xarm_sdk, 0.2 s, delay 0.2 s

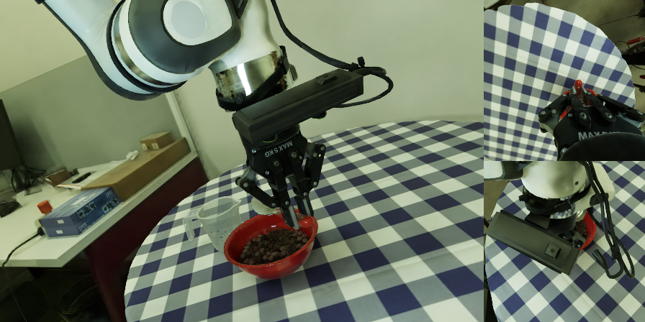R 478 -147 119, -3 -5 -100, -84 54 0, 16. Camera 149 -384 348, 70 65 -30, 56 -76 -32
arm.set_servo_cartesian([478.5, -147.3, 118.8, -179.8, -3.4, -122.4])
arm.set_gripper_position(158)

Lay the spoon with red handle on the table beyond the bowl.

arm.set_servo_cartesian([545.8, -146.1, 118.3, -179.9, -3.2, -121.8])
arm.set_gripper_position(0)
